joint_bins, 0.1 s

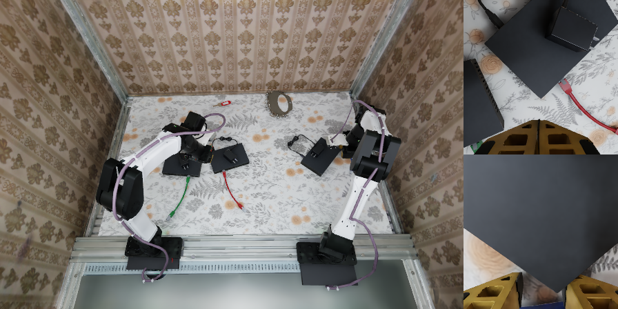R joints -22 135 108 -66 -6 -113, 419 -437 16, -2 10 -99, 100 5 -2, 30. L joints -26 96 71 -48 13 -5, 318 129 113, 17 -31 -93, -35 -91 24, 0. Camera -161 -9 975, 50 5 -86, 4 -100 -3

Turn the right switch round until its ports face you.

129 122 117 131 127 133 82 128 128 128 128 128 128 0
